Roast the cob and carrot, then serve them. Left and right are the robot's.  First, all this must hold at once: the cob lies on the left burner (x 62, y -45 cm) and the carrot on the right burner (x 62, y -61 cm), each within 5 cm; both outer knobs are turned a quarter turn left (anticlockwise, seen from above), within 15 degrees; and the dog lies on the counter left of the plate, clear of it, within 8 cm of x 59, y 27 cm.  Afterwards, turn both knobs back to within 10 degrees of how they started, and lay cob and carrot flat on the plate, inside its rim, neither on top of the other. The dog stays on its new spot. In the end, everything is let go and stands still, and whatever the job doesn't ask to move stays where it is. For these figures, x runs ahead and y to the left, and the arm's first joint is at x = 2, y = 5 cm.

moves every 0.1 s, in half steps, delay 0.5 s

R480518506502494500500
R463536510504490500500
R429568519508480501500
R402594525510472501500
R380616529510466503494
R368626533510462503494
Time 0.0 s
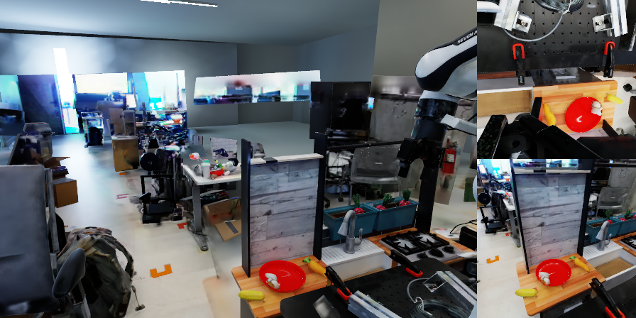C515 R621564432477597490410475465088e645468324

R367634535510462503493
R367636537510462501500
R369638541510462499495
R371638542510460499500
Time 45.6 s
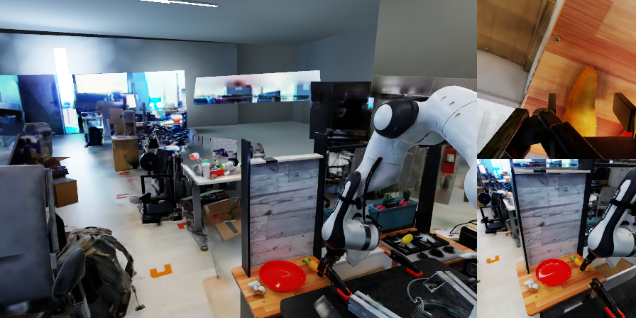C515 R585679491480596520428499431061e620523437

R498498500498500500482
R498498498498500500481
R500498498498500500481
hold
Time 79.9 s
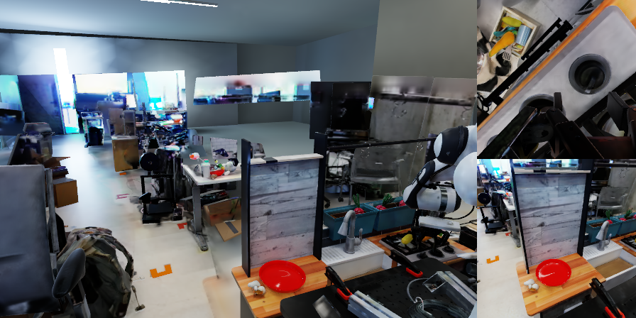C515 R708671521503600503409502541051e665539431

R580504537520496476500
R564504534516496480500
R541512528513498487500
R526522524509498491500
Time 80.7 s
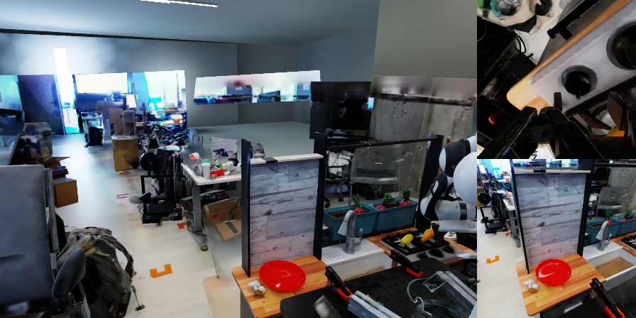C515 R738667529528593524410517540051e669547429

R509510507
R507504505
R507500505
R506498503
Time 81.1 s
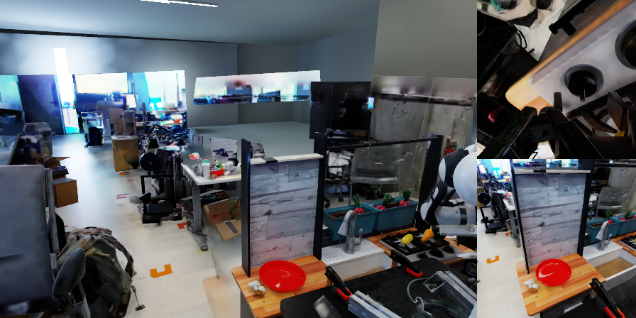C515 R739671530530592526410518540051e669554428

R506496503
R506498501
R504498500
hold
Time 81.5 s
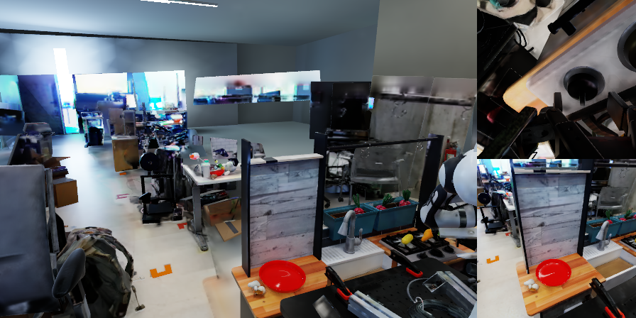C515 R740673531530592527410518540051e669557427

hold
hold
hold
hold
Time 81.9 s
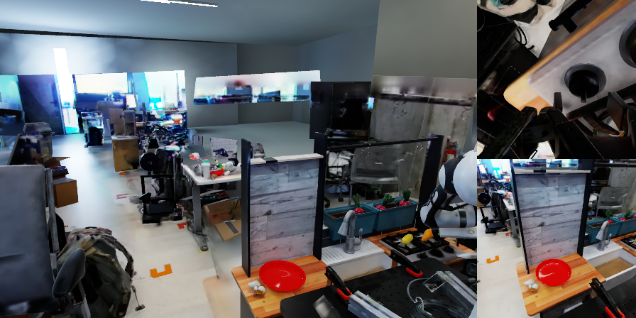C515 R740672531531591527410519540051e669558427

R496506500
R496512500
R498518500
R500522502
R500520502
R502518504
R502514504
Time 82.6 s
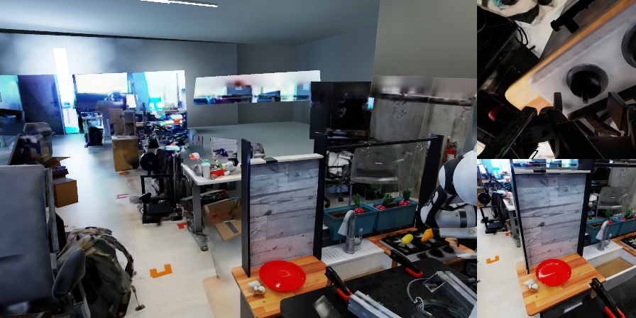C515 R740673531531591527410519539051e669559427

R504512504
R504508502
R504508502
R504506500
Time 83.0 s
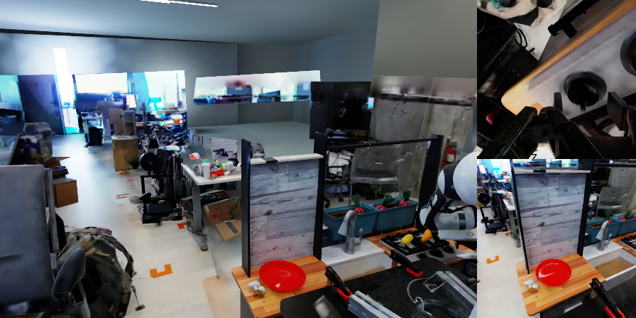C515 R740675531531591526410519539051e669562426

R504504500
R504502500
R504500500
R504500498
